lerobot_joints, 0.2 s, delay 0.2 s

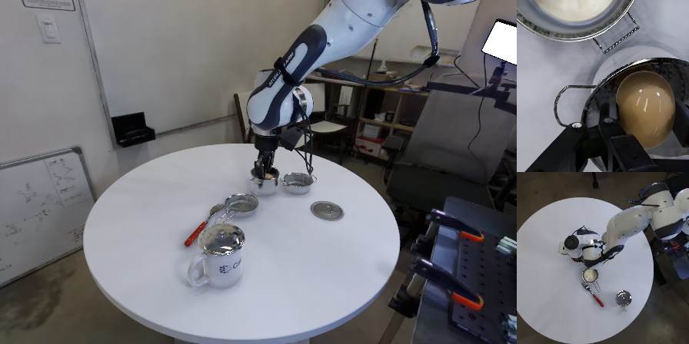R joints -1 55 -7 -90 9 145 -29, 677 -87 41, 0 0 -100, -29 96 0, 45. Camera 243 527 463, 53 -71 -47, -79 -62 5
{"j1.pos": -1.0, "j2.pos": 54.5, "j3.pos": -7.3, "j4.pos": -90.3, "j5.pos": 8.6, "j6.pos": 144.6, "j7.pos": -28.9, "grip.pos": 51}

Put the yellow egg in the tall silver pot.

{"j1.pos": -0.9, "j2.pos": 54.5, "j3.pos": -7.4, "j4.pos": -90.3, "j5.pos": 8.6, "j6.pos": 144.7, "j7.pos": -28.9, "grip.pos": 5}
